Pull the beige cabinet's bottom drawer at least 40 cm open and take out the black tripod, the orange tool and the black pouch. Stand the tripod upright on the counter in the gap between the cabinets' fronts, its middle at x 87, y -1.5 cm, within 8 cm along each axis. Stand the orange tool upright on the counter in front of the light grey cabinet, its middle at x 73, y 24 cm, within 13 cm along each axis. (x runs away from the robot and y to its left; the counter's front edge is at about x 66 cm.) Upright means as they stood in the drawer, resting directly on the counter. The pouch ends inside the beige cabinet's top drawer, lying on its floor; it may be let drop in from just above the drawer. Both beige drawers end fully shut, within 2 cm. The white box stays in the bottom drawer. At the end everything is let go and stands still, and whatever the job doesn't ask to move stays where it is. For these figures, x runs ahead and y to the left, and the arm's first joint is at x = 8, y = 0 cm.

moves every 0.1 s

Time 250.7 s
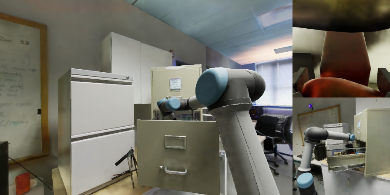C500 R557574466542590491522500598072

R499500500500500500460
R499500500500500500460
R499498499500500500460
R499498500500500500460
R499498500500500500460
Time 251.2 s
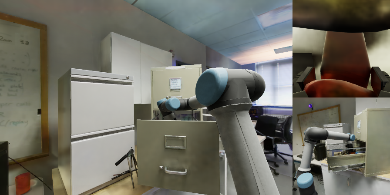C500 R557574466542590490522500598059

hold
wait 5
R501486499
R501473499500499500490
R501450497501497500490
R501436495501495500490
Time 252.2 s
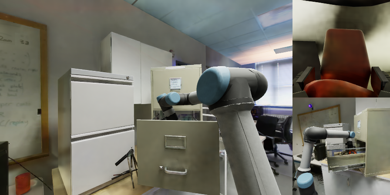C500 R557563465542590491520500598059

R499423491501493500490
R497419489500491500490
R485421484500488500490
R475425480500485500490
R459435475501483500490
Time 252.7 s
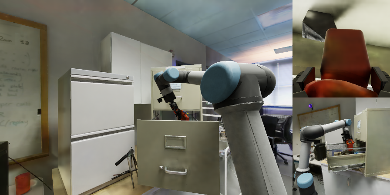C500 R550528458543590498502501600059

R451441472501483500490
R441451469501483500490
R438458468500482500490
R435468466500482500490
R434473465500482499490
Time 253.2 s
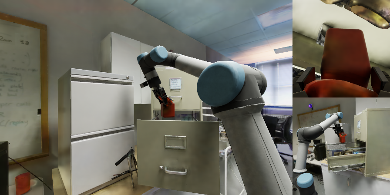C500 R523507443541591511474500597059

R432483461500483499490
R431490459500483499490
R432500456499485500490
R433505455500485500490
R435513454500486500490
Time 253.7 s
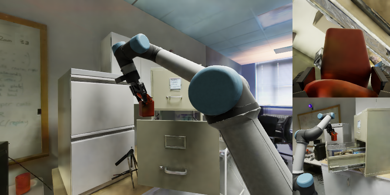C500 R491505423537590521451500587059

R436517453500486500490
R438522453500487500490
R439525452500488500490
R441533454500488500490
R442538457500488500490
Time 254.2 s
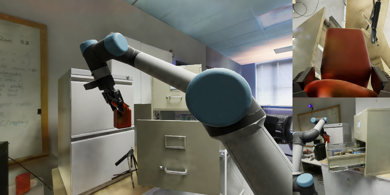C500 R466514403532590527436500577059

R445548463500488500490
R448555468500489500490
R458567480500490499490
R464573489500491499490
R477579503500493499490
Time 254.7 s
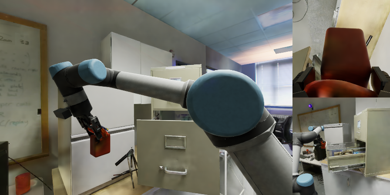C500 R443543390527590533423500564059

R484580511500494500490
R494581519500496500490
R498579522500497500490
R501580523500497499490
R500581522
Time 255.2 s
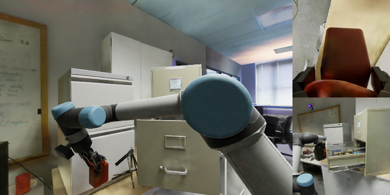C500 R440580398525591534419500558059

R500577518500498499490
R500573516
R501556510500498500490
R502543507
R502527504
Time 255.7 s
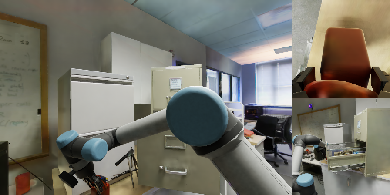C500 R439606402523591535417500556059

R502522503
R502512502
R502507501
R501503501
R501503501
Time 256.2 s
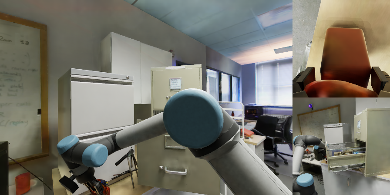C500 R439610403524591535417500556059

R501502501
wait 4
R500503500
R500506500
R500505500500500500526
R500502500500500500526
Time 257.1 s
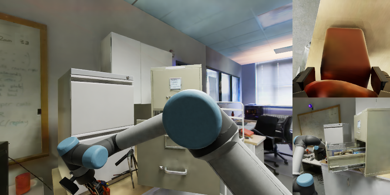C500 R439611403524591535417500556059

R501501500500500499526
R501501500500500499521
R497486495500500500509
R493471490
R489454484
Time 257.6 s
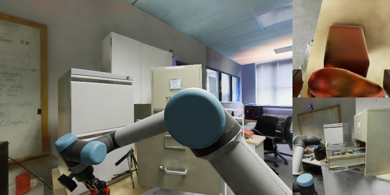C500 R438606401524590535417500556085

R486448481
R492445487501502502500
R499446494503504503500
R516439513507508507493
R526432526510511509493
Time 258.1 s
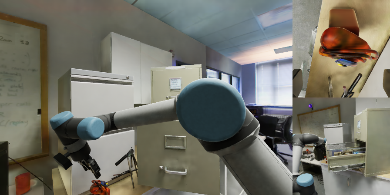C500 R437585398523590537420496560084

R538429540513514512489
R542432543514514512495
R547435547515515514488
R549436547515516514493
R552438547516517515485
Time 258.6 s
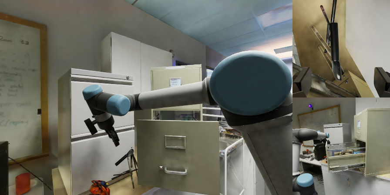C500 R457554419516584552440466572066

R554440546517517515491
R557443545518518516482
R559444544519519516490
R562447543519519516481
R564449542519518516489
